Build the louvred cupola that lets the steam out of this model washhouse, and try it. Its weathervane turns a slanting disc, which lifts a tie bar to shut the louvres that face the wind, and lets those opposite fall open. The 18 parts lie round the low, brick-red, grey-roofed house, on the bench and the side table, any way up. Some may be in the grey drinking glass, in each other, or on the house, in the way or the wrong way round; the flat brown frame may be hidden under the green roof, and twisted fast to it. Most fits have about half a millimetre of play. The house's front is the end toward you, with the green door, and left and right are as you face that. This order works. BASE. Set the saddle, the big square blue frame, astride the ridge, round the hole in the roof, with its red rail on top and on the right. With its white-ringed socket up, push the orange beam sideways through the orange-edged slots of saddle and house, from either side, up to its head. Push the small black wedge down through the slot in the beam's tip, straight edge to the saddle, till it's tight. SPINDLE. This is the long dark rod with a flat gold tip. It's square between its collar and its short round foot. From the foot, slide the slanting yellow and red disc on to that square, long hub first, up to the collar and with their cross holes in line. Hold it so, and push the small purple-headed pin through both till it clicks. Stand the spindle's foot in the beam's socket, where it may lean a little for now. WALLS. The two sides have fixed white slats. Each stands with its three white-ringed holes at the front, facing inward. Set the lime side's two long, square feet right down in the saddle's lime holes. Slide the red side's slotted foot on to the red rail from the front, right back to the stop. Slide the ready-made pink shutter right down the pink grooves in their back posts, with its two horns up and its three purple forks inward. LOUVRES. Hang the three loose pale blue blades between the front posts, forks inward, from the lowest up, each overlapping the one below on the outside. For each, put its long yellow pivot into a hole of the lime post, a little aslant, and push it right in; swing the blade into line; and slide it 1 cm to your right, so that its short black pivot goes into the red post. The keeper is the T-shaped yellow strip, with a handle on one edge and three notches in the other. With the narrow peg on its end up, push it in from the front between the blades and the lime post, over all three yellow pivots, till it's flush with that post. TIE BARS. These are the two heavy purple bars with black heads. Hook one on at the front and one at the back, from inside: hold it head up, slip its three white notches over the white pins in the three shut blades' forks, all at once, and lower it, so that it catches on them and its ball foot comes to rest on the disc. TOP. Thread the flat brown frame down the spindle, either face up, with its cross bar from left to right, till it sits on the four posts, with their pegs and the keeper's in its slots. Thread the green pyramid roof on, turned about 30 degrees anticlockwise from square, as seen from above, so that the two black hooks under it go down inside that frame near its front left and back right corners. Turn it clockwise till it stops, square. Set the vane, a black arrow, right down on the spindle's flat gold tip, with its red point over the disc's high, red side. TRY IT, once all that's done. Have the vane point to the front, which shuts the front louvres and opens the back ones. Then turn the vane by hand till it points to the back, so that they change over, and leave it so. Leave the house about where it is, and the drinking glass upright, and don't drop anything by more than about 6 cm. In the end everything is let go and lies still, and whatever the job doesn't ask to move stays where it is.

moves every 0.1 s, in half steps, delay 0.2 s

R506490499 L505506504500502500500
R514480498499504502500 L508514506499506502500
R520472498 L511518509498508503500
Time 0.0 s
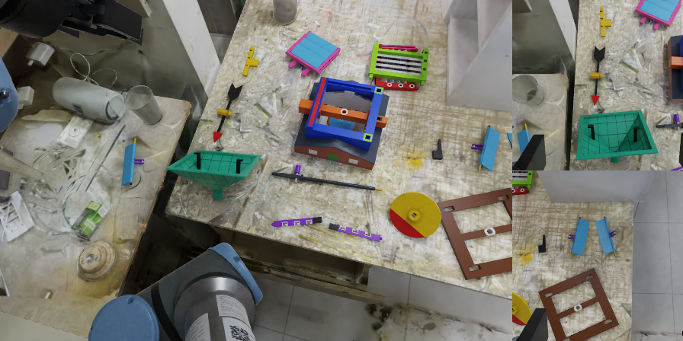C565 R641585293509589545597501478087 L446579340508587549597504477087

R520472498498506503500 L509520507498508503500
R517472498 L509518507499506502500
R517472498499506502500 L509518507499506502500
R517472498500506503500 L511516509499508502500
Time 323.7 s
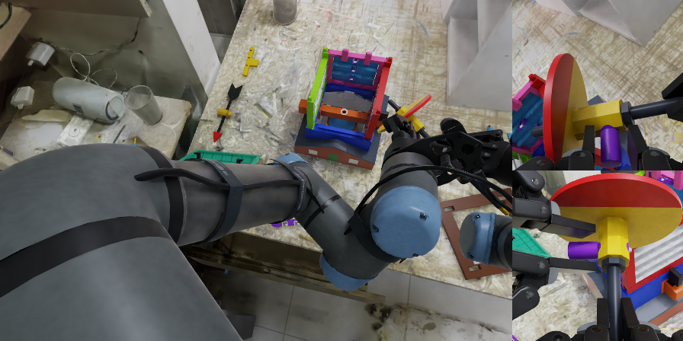C565 R572653328436551557572515568010 L561647334532560574551554434022

hold
L495494491
L489488481
L484484475
L484482475
L486484476
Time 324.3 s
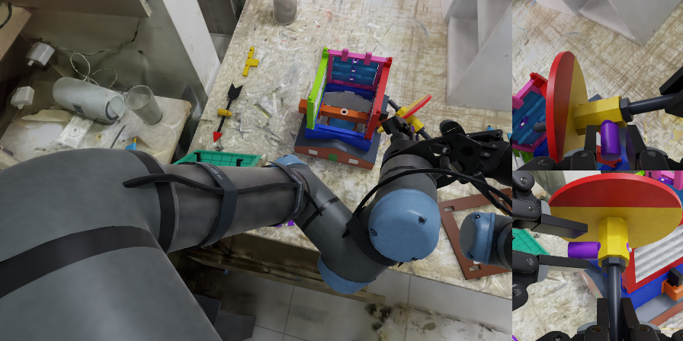C565 R572653328436551557572515568010 L560646332532560574551554434022

L482486478500498500500
L478488480500494497500
L474488482500492497500
L472494490500490497500
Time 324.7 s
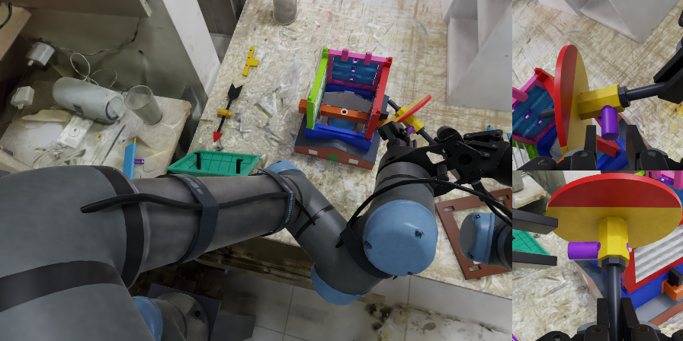C565 R572653328436551557572515568010 L557643328531560574553554434022

L468500498500488497500
L468504502499486494500
L466502504499486494500
L468502502499486494500
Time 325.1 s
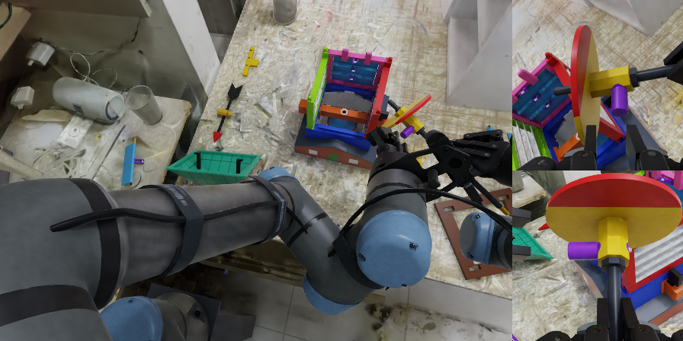C565 R572653328436551557572515568010 L551643327527559576558553438022

R497496500501498498490 L466504504499486494500
R496492502502496494490 L468506505499484494500
R495488503502494491490 L467504507499484494500
R496486505502494491490 L467504507499484494500
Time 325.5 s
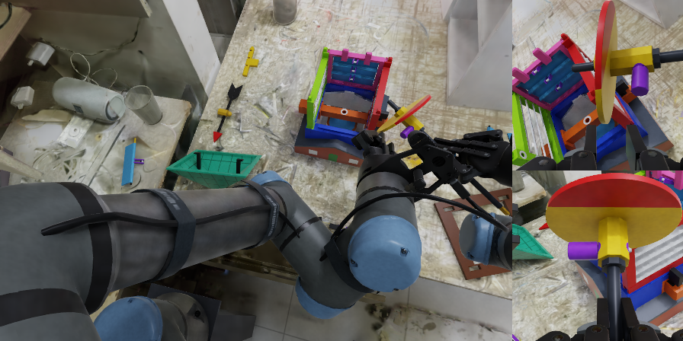C565 R572652328436551557572514568010 L545644328522559578566550443022

R495486506503494492490 L465506505498486496500
R496488505503494492490 L471506505500488497500
R493488505503494490490 L471504505500486497500
R493486505503492490490 L471506505499486494500
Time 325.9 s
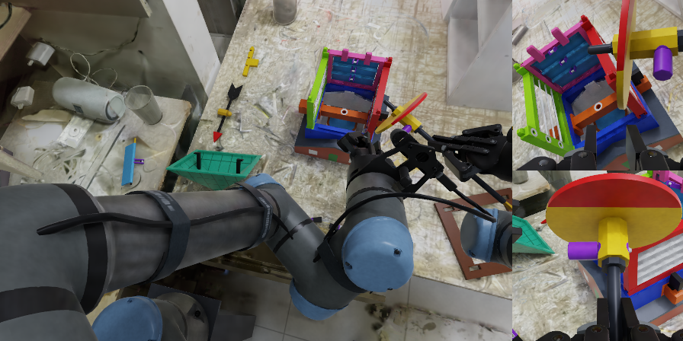C565 R571650329436554555569509571010 L540645329517559579572548449022

R492484507504490488490 L468508505499484494500
R494486508504490488490 L466508504499486494500
R492486507503492487490 L467506507499484494500
R492488507503492490490 L469506506498486496500
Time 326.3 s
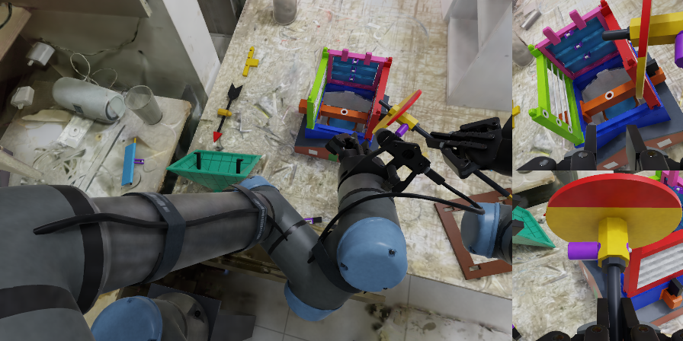C565 R570648329437558552566503575010 L534646330511558580578545456022

R492488507504492488490 L471504505501486496500
R492492507504492488490 L469506503501486496500
R492492507503492487490 L468506505499486494500
R492494507504490488490 L467508507498486496500
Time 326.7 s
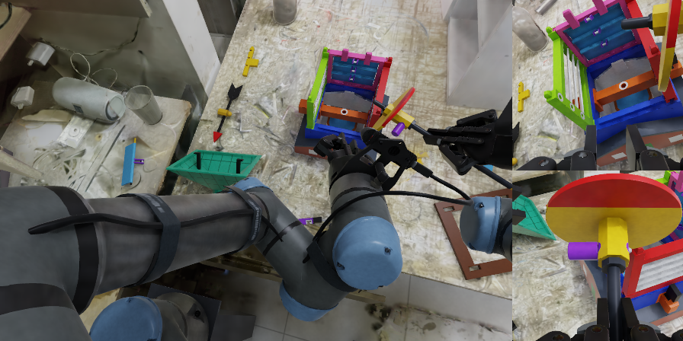C565 R568647330439561550562497579010 L529647331506558581583543463022

R492492507504490488490 L465508505498486496500
R492494507504492488490 L469508503499486494500
R494494508503492490490 L471506505499486494500
R494496508504492488490 L471506505499486494500
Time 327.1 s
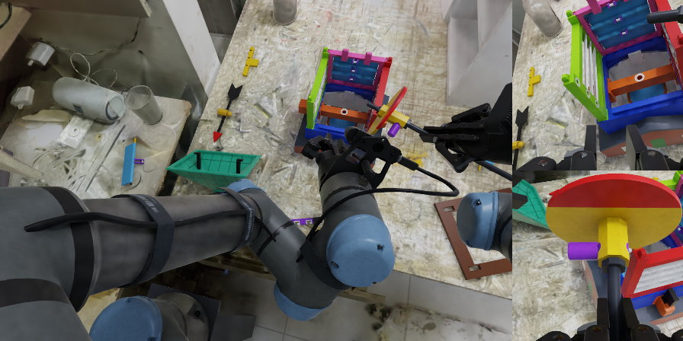C565 R567646331441565548557491582010 L523648332501559581587540470022

R492496507504490488490 L468506505500484497500
R492496507503492487490 L466508504498484496500
R492496507503490487490 L466508504499484494500
R492496507503492490490 L469506503499488494500
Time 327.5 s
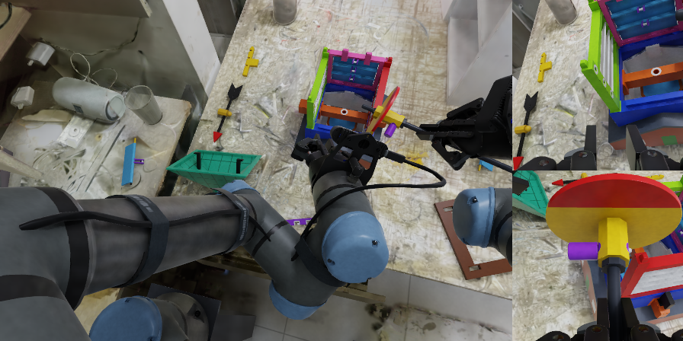C565 R565646332443568546551486585010 L518650333495559580590537479022

R492496507504492488490 L471506505501488496500
R492496507504492488490 L469506506500486497500
R492496507504490488490 L468508505499484494500
R492498507504490488490 L466510504498484496500
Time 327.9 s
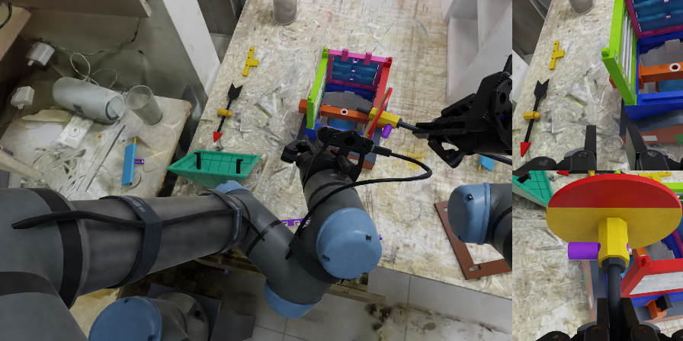C565 R564645332446572544545480587010 L512651334490560580593534486022

R492498507504492488490 L466508504499486494500
R492496507504492488490 L471506505500486497500
R494496508503492490490 L471506505499486494500
R494498508502492488490 L471508505499486494500
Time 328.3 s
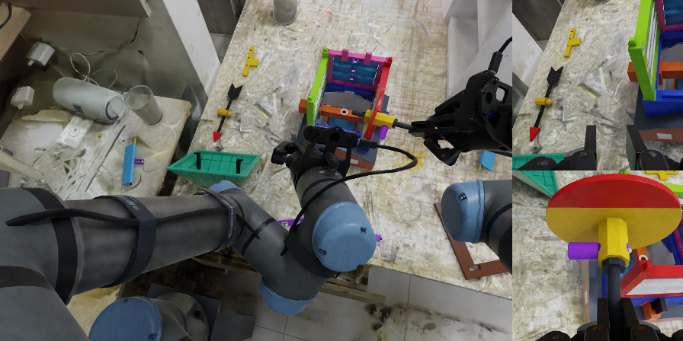C565 R562645333449574543538475589010 L506653335484561578595531495022

R492498507503492487490 L467508507499486494500
R492498507504490488490 L468508505498486496500
R492498507504490488490 L466508504498484496500
R492498507503492490490 L470508502501486496500
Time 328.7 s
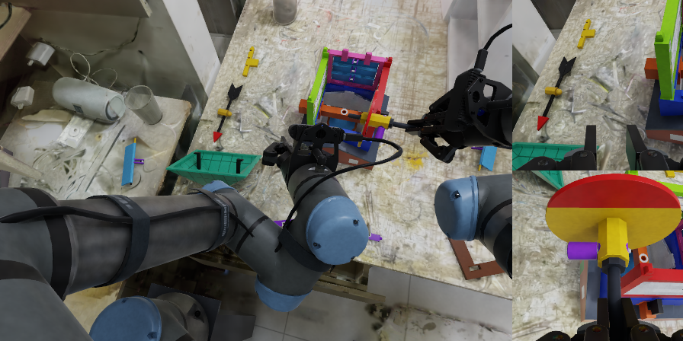C565 R561645334452578541531471591010 L501654336479562576596528503022

R492498507504492488490 L469508503501486496505
R492498507504492488490 L471508505501486496505
R492500507504490488490 L468510505498486496505
R492500507503490487490 L468510505498486496500
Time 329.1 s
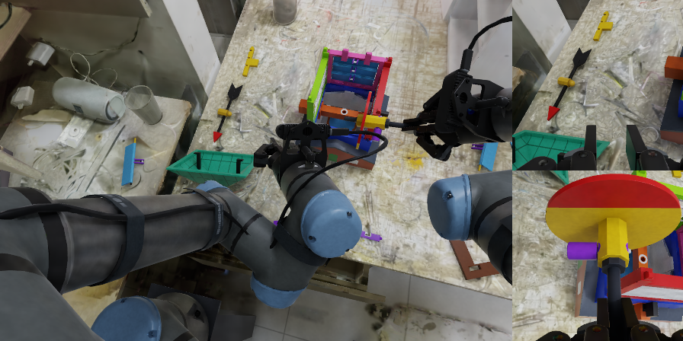C565 R559646335455580540524467591010 L495655337474562574596525512026

R494498508504490488490 L466510504498486496500
R492498507503492490490 L470508502499486494500
R492498507503492490490 L470508502499486494500
R492498507504492488490 L469508503499486494500
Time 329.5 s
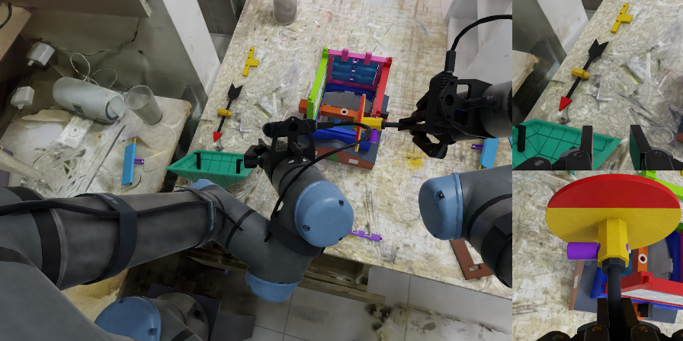C565 R558646336459582539516464592010 L490657337470564571595523520027

R492498507504492488490 L468508505499486494500
R492500507504492488490 L468508505499486494500
R492500507503490487490 L468510505499484494500
R494498508504492488490 L472510503500486497500
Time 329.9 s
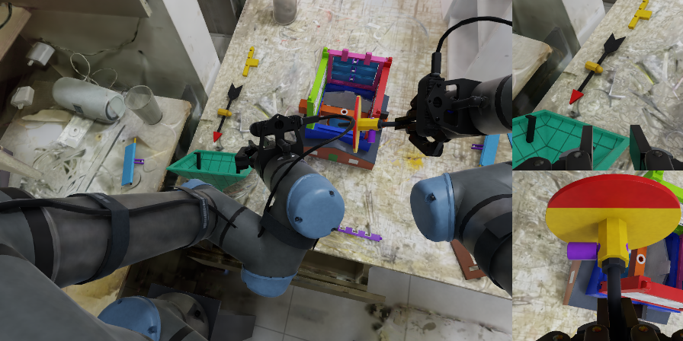C565 R556646337463585539509462592010 L484659338466565568594519528027

R492498507503492490490 L472510503500486497500
R492500507503492490490 L469510503498486496500
R492502507503490487490 L466510504499486494500
R492500507504490488490 L469510503499486494500
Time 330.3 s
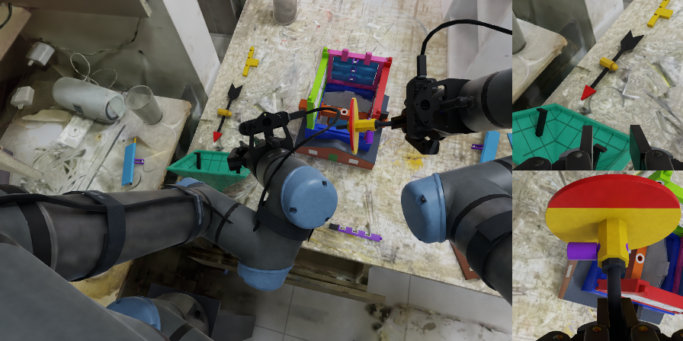C565 R555647337467586538501460592010 L479660339462566564591517537027

R492500507504490488490 L469510503499486494500
R492498507503492490490 L472510503498486496500
R492500507504492488490 L471510505498486496500
R492500507504492488490 L471510505498486496500
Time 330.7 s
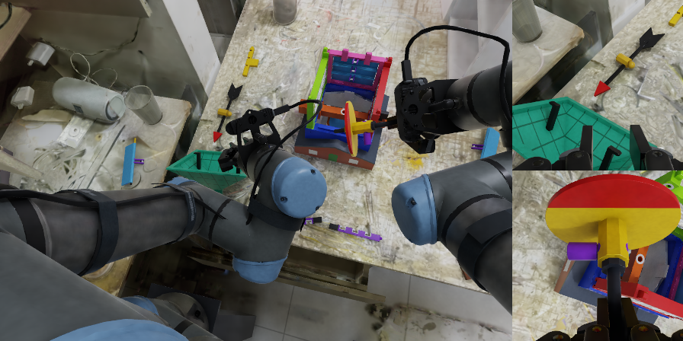C565 R554647338471588538492458591010 L473662340458568560588514545027

R492500507504492488490 L468510505499486494500
R492500507502492488490 L469510503499486494500
R491500508504490488490 L469510503501486496500
R492500507504490488490 L472510503501486496500
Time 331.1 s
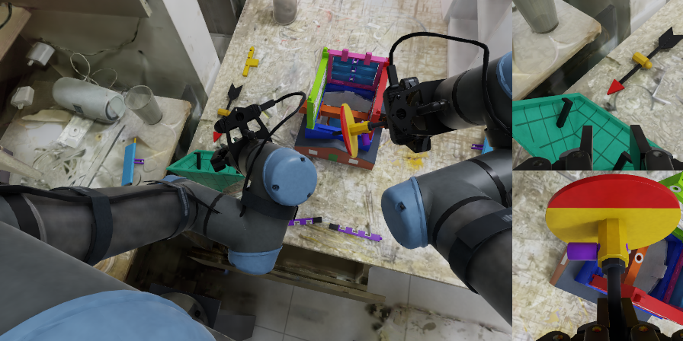C565 R552648339476589538484458589010 L468664341455570556584512552027

R492502507504492488490 L472510503499486494500
R493504505502492488490 L469510503498486496500
R492502507503492490490 L468510505498486496500
R492502507503490490490 L469510506499486494500
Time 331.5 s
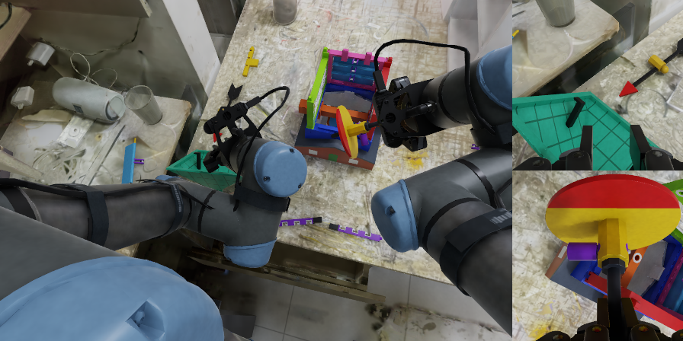C565 R551648340481590539476457587010 L462666342453572552580510560027

R491502508504492488490 L471512505499484494500
R492502507503492487490 L472510503499486494500
R492502507503492487490 L472510503500486497500
R492502507503490490490 L469510503498486496500
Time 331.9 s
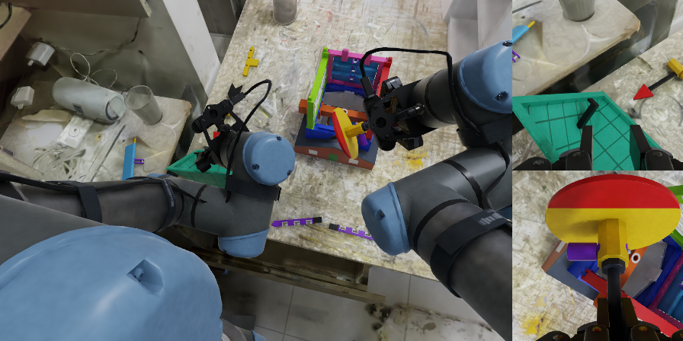C565 R549649341485591540468458585010 L457667343450573547574507567027

R492502507503490490490 L469512503498486496500
R491502508504492488490 L469512506499486494500
R492502507503492487490 L471512505499486494500
R492502507504492488490 L472510506499486494500
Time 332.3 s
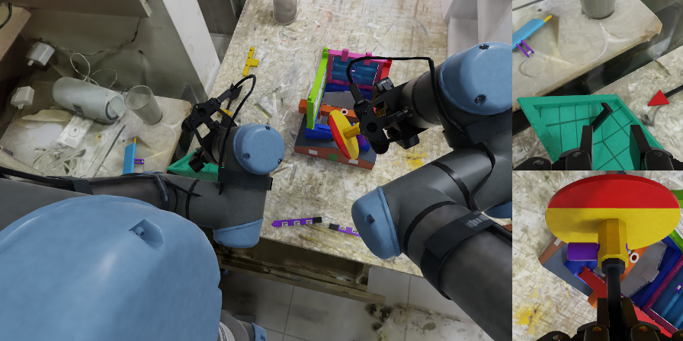C565 R548649342489591540460459582010 L451669343449575542568506573027

R492502507503490490490 L471510505499486494500
R491502508504490488490 L471510505501486496500
R492504507503492487490 L469512503498486496500
R492502507503492487490 L471512505498486496500
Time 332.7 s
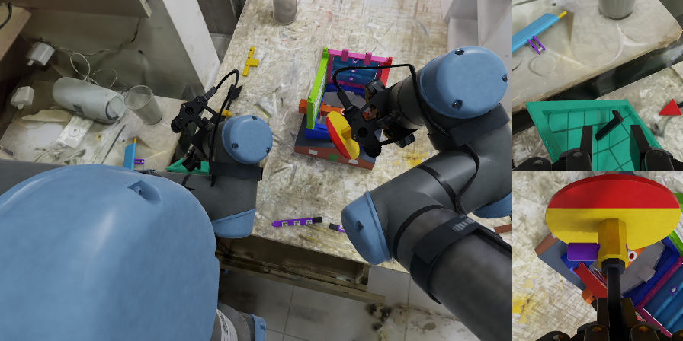C565 R546650343493591542452461578010 L446671344448577537561504579027

R492502507503492490490 L471512505499484494500
R492502507503490490490 L472512503499486494500
R492502507503492490490 L471512505499486494500
R492504507503492487490 L471512505498486496500
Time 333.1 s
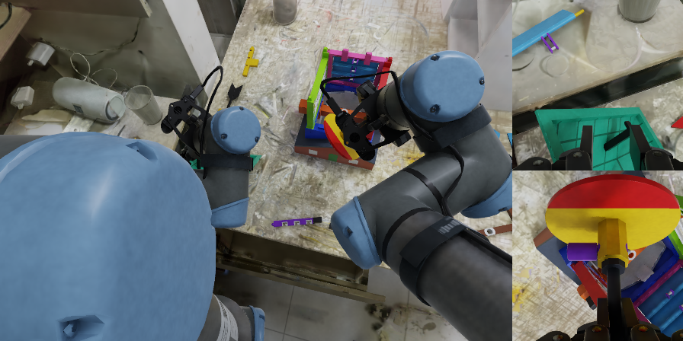C565 R545651344498590543445463575010 L440673345447578532554502584027

R492504507503492487490 L471512505498486496500
R491504508504490488490 L471512505498486496500
R492502507503490490490 L471514505499486494500
R492502507503492490490 L471512505501486496500
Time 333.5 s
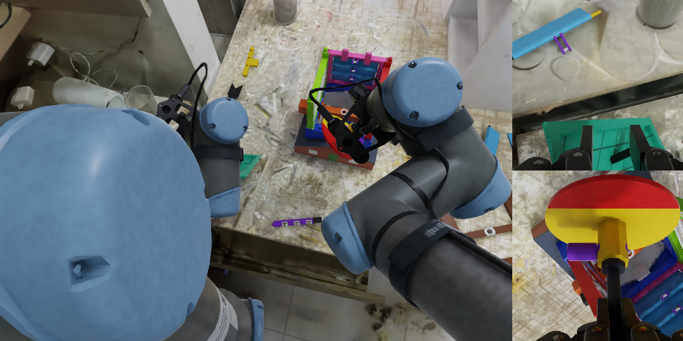C565 R544652345503589545438466571010 L435675346447580527547502588027

R493504505502492488490 L472512503499486494500
R491504508504492488490 L471512505499486494500
R491504508504490488490 L471514505499486494500
R489502507504490488490 L471514505498486496500
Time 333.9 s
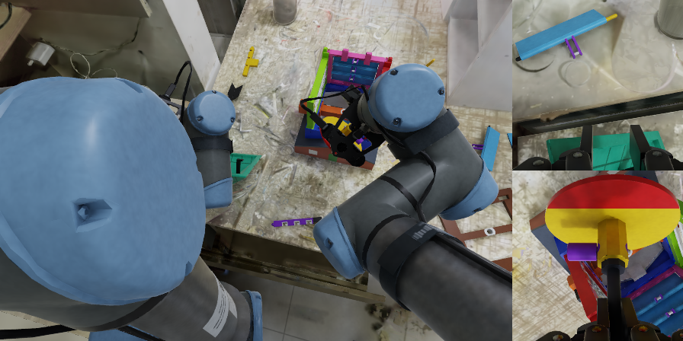C565 R542652346506588546432470567010 L430677347447582522538500592027

R493504505503492487490 L471512505498486496500
R493504505504492488490 L471512505498486496500
R493506505503492490490 L471512505499486494500
R491504505503490490490 L472514503499486494500
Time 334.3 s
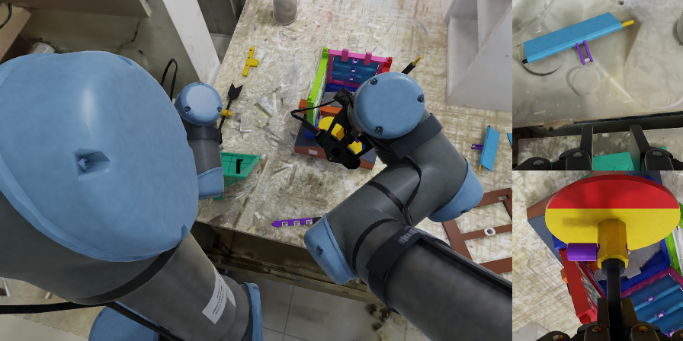C565 R541653347510587549427474562010 L424680348448584516530500595027

R492504507502492488490 L471514505499486494500
R491502508503492487490 L472514503498486496500
R492504507503492487490 L471512505498484496500
R491504505504490488490 L472512503499484494500
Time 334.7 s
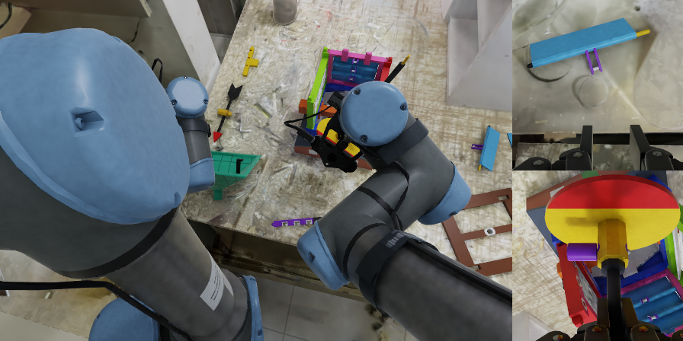C565 R539654347514585551421478558010 L419682349449585512522500598027

R492504507503490490490 L471514505501486496500
R492504507503492490490 L471514505499486494500
R492504507503492490490 L472514506498488496500
R491502508503492490490 L475512503498488496500
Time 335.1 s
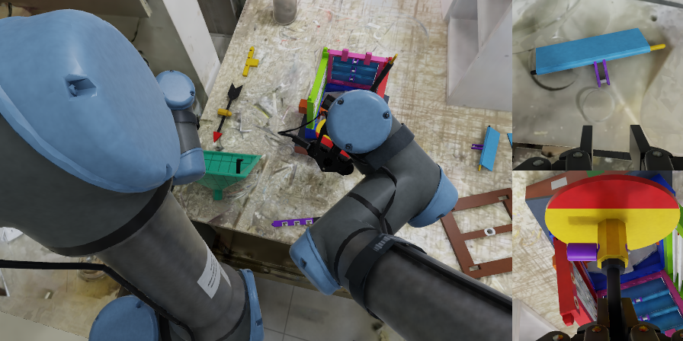C565 R538655348517583553417483553010 L414684350451587507512499599027

R493504505503492490490 L478512503500490497500
R493502505503494490490 L480510502500488497500
R495502503503494492490 L482510503500490497500
R496502505502496494490 L486508502500492497500
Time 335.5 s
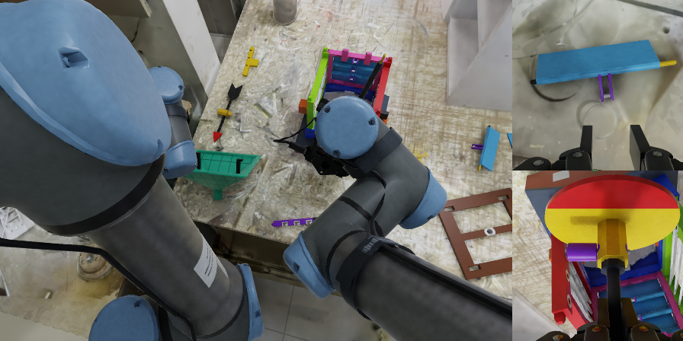C565 R536655349519581556413487548010 L409686350453588503505500600027

R496502505502496494490 L486506502500494497500
R493502505502494491490 L489506501500494497500
R493502505502494491490 L486508502500494497500
R493502505503494492490 L489508501500494497500
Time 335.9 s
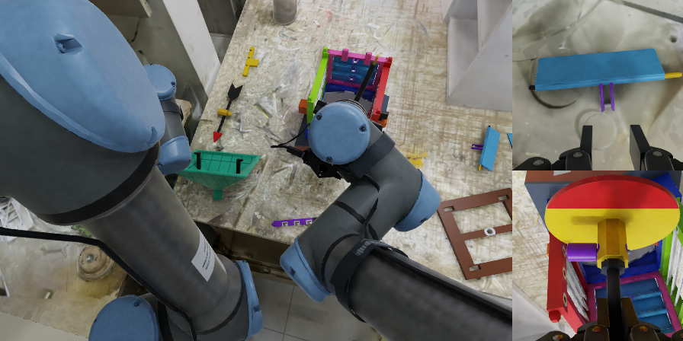C565 R536656350521579557411491545010 L406687351454589501501500600027

R496502505502496494490 L489506501
R495502503502494494490 L492504501498496499500
R498502503501496496490 L492504501498496499500
R495502503502496494490 L493504502
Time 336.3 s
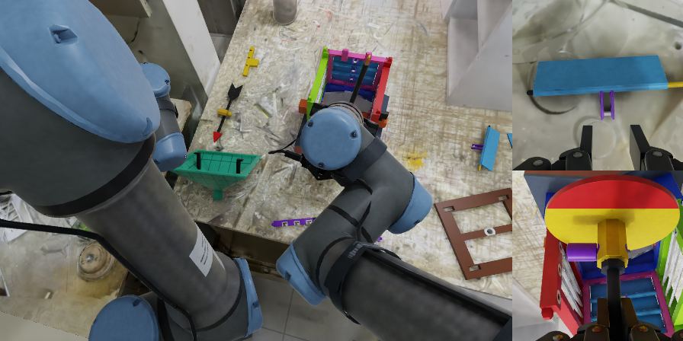C565 R535657350523578558410494542010 L404688351455589499498500600027

R498502503 L494504501500496500500
R496502502501496496490 L494504501500496500500
R498500503 L494504501
R498500503502496497490 L493504499498496499500
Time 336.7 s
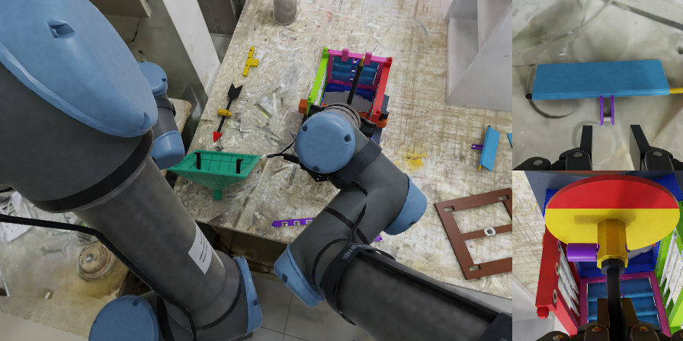C565 R534657351523577560409497540010 L403689351455590498495500600027

R498502503 L496502499
R498502503501498496490
R498502503501498496490
R496500505502496494490
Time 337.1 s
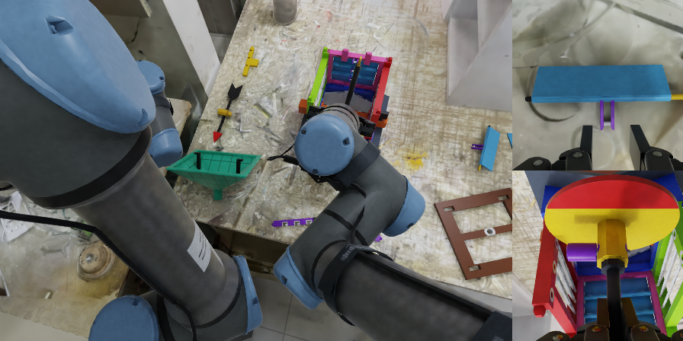C565 R534658351524576560408498539010 L402689351456590497494501600027

R495502503502496494490
R496504502502496494490
R496504502502496494490
R498502503502496494490
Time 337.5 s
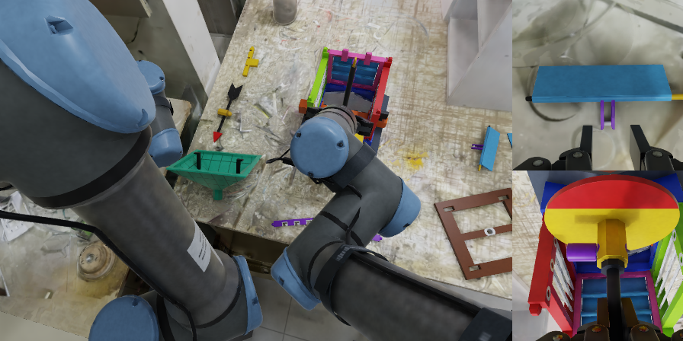C565 R533658351525575562407501536010 L402689351456590497493501600027

R498502503502496494490
hold
hold
hold
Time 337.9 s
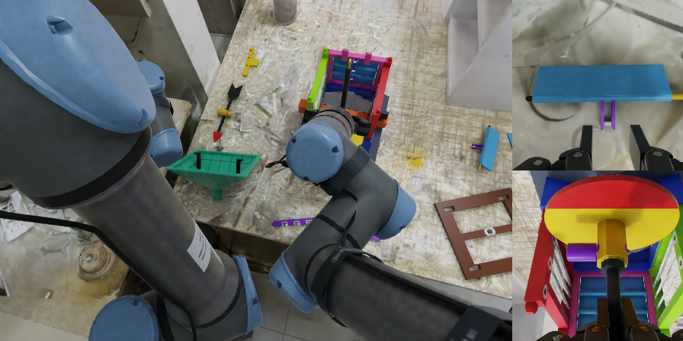C565 R532658352526573563406503534010 L402689351456590497493501600027

hold
R503500512499500502490
R507500523496498505490
R508500529495498506490
R509500527
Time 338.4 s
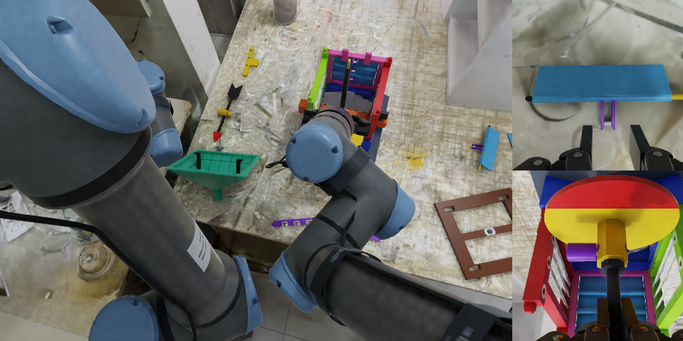C565 R533659354525574563406503534010 L402689351456590497493501600027

R509500530
R511500532
R511498532
R511498532
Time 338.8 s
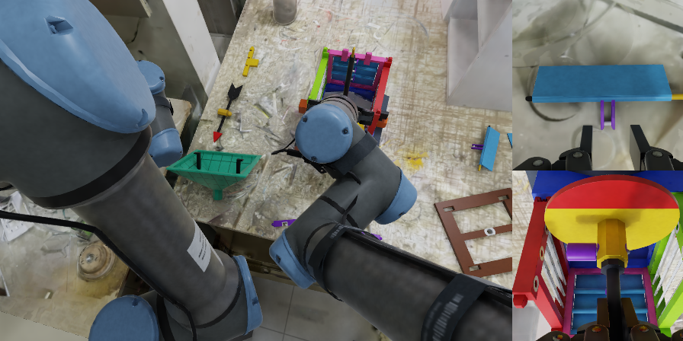C565 R534659359523575562406502533010 L402689351456590497493501600027

R509498533
R509500533
R511500532
R512504530
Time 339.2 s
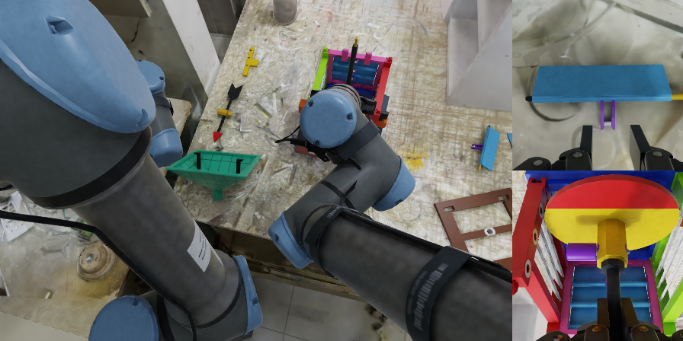C565 R536659364523575562406502533010 L402689351456590497493501600027

R510508529
R509510527
R507510526
R507508523
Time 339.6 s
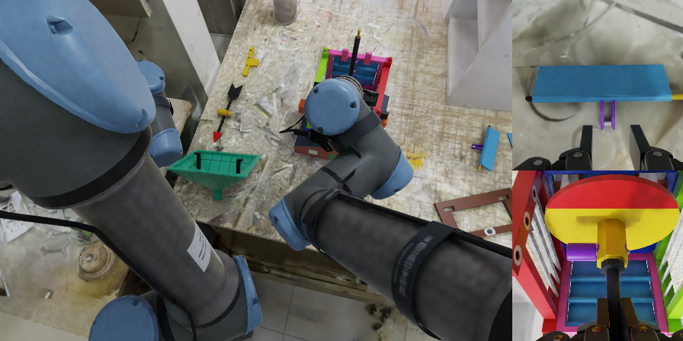C565 R538660370523575562406502533010 L402689351456590497493501600027

R507508521
R507506521
R506506518
R505506517
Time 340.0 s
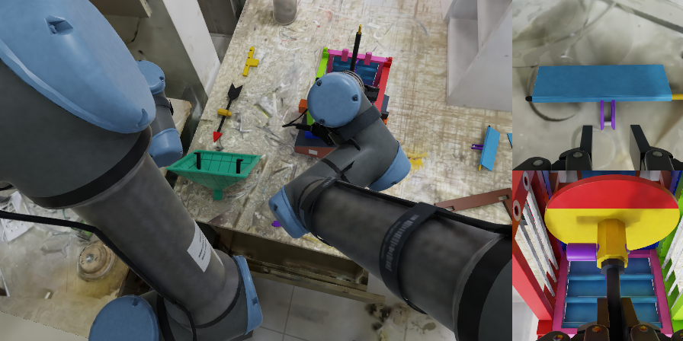C565 R539662373523575562406502533010 L402689351456590497493501600027

R504508511
R504508511
R504508511
R504506511
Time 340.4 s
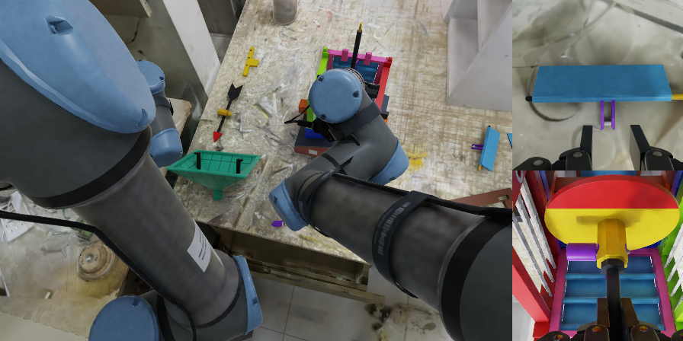C565 R540663375523575562406502533010 L402689351456590497493501600027

R503506510
R502504507
R502504507
R502502507
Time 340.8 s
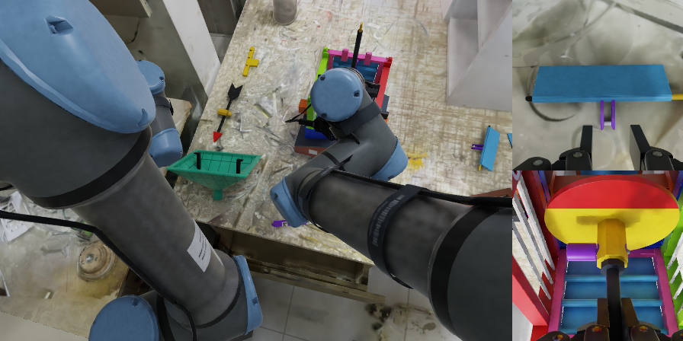C565 R541664377523575562406502533010 L402689351456590497493501600027

R502504507
R501502506
R501502506
R501500506
